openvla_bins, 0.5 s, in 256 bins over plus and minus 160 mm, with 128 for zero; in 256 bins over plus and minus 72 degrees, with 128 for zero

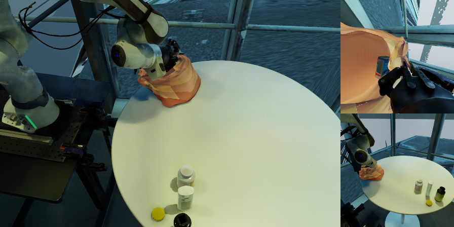R 40 -243 1152, 61 -17 77, 26 -88 -40, 15. Camera 862, 0 -64 -77

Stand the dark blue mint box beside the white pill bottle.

128 128 128 128 128 128 0
